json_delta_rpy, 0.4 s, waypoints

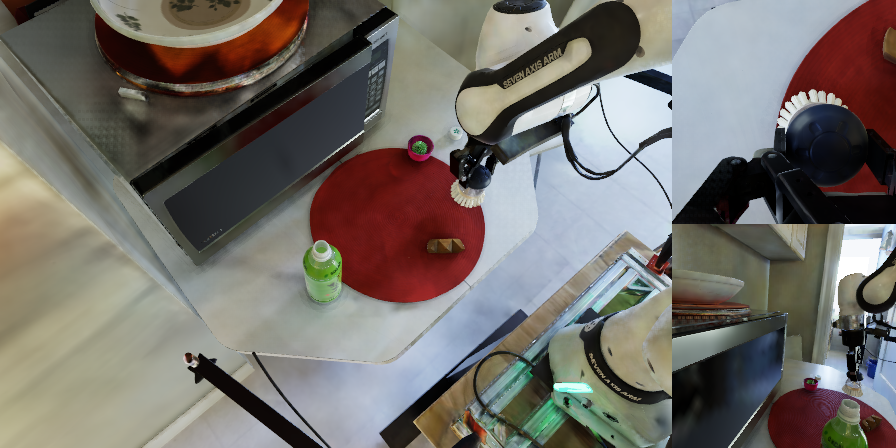R 372 -109 102, -19 5 -98, 18 98 1, 59. Camera 191 410 826, 34 -29 -89, -64 -77 0

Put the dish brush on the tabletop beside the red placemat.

{"arm": {"position": {"x": 13.4, "y": -105.2, "z": 5.8}, "rotation": {"roll": -0.8, "pitch": 0.6, "yaw": 10.8}, "grip": 0.22}}
